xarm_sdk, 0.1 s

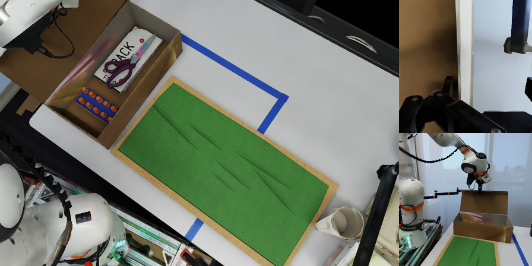R 420 376 307, 8 68 -72, 9 72 69, 89. Camera 142 -297 1051, 22 17 -96, 45 -89 -5
arm.set_servo_cartesian([419.5, 375.8, 307.0, 136.5, -0.4, 173.1])
arm.set_gripper_position(850)

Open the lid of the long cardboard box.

arm.set_servo_cartesian([424.7, 382.0, 304.8, 138.0, 0.1, 172.0])
